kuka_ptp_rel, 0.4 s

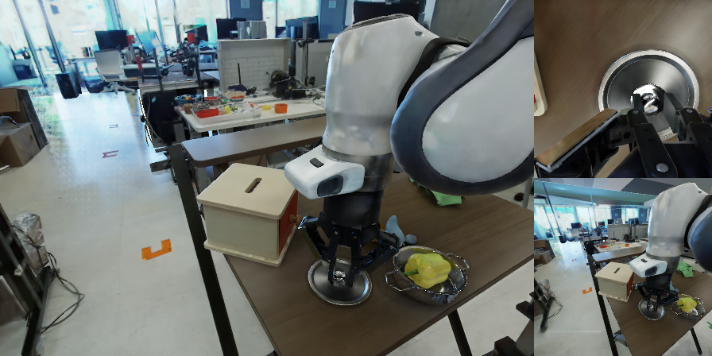R joints 8 48 14 -112 -28 157 -93, 530 242 17, 0 0 -100, -69 -72 0, 26. Camera 264 457 356, 84 -30 -46, -35 -94 -2

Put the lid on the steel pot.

PTP_REL {A1 -1.06, A2 -3.45, A3 1.14, A4 -2.61, A5 0.55, A6 -0.97, A7 -0.43}
GRIP(0.1)
